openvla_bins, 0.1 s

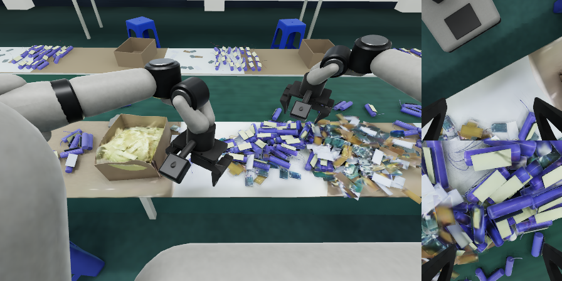R 279 -79 644, 6 62 78, -85 -38 37, 89. L -30 76 486, -9 79 60, -87 -35 33, 89. Base. Camera 526, 0 -70 -72

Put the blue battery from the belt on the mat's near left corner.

128 128 128 128 128 128 253 128 128 128 128 128 128 253 132 128 128
